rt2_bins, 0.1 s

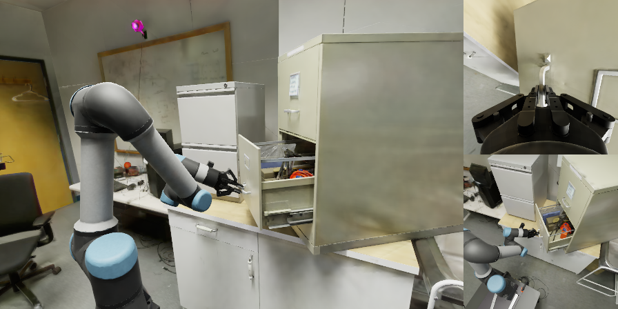R 506 -86 227, 58 -66 -48, 32 -36 88, 12. Camera -253 -555 592, 81 53 -24, 54 -84 -5

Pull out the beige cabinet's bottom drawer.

0 125 132 128 128 128 128 255
